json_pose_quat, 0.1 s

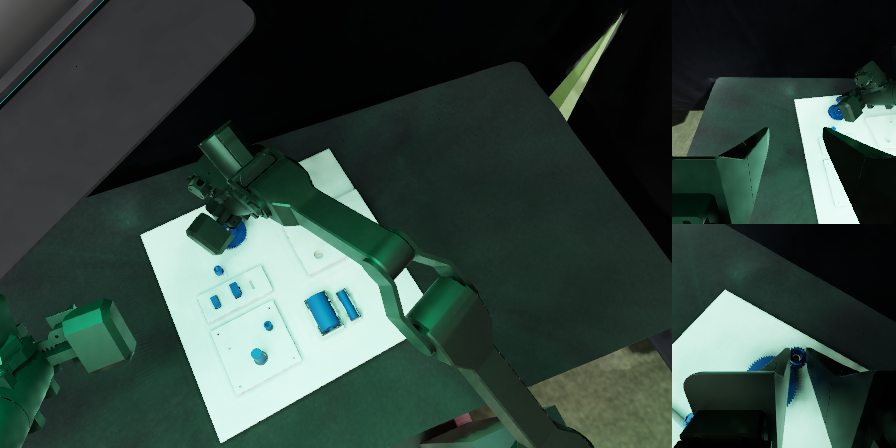R 559 52 59, 49 41 -77, 63 -78 -1, 11. L 353 243 282, 75 -1 -66, 0 -100 1, 50. Camera 131 -8 757, 41 -14 -90, -36 -93 -2
{"right": {"position": [0.559, 0.052, 0.059], "rotation": [0.118, -0.887, -0.313, -0.318], "gripper": 0.011}, "left": {"position": [0.353, 0.243, 0.282], "rotation": [0.004, 0.910, 0.001, 0.414], "gripper": 0.050}}

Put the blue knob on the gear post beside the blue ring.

{"right": {"position": [0.560, 0.052, 0.057], "rotation": [0.118, -0.888, -0.311, -0.317], "gripper": 0.000}}
